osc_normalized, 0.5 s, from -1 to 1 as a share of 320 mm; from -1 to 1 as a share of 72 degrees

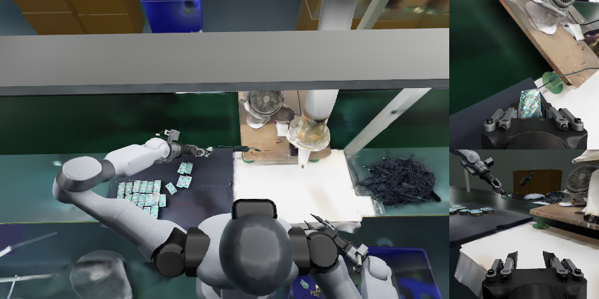R 142 -324 863, 73 65 -24, 67 -74 2, 44. L 491 142 877, 29 -69 -67, -56 -69 47, 34. Camera -37 57 1927, 45 0 -89, -2 -100 -1

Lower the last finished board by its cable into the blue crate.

[0.235, 0.186, 0.321, -0.130, -0.249, 0.301, 0.01, -0.231, -0.192, -0.002, -0.084, -0.002, -0.045, 1.00]
